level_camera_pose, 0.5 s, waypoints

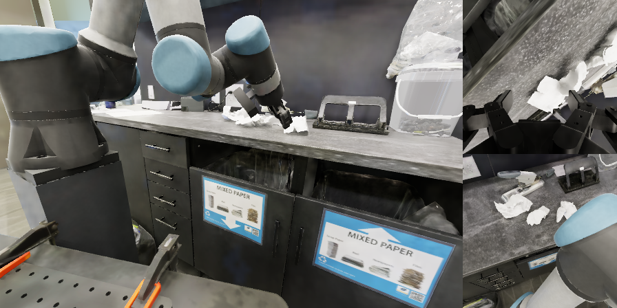R 151 77 598, 44 62 65, -41 -51 76, 72. Camera 150, 1 32 95, 100 -2 0
R538519400544562565459449576072

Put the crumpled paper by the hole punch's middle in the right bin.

R532511415549560563468446578072
